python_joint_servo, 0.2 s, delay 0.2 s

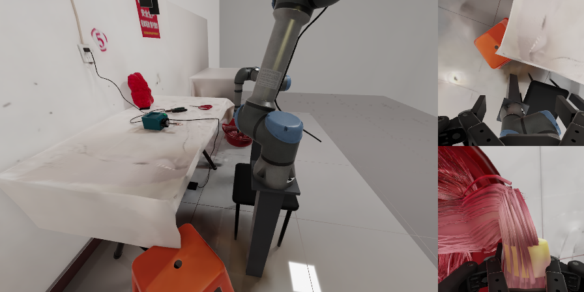R joints -149 -178 -87 -9 99 -233, 195 -918 247, 10 14 -98, 12 98 15, 41. L joints -51 -73 -79 -117 90 20, 334 512 1215, 0 0 -100, 31 -95 0, 86. Camera 121 932 1159, 14 -84 -52, -99 -16 0
right.servo_j([-2.604, -3.109, -1.525, -0.154, 1.726, -4.075])
right.gripper.move(0.041)
left.servo_j([-0.892, -1.279, -1.386, -2.047, 1.579, 0.346])
left.gripper.move(0.086)

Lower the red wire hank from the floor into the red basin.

right.servo_j([-2.613, -3.121, -1.487, -0.150, 1.683, -4.076])
right.gripper.move(0.001)
left.gripper.move(0.087)
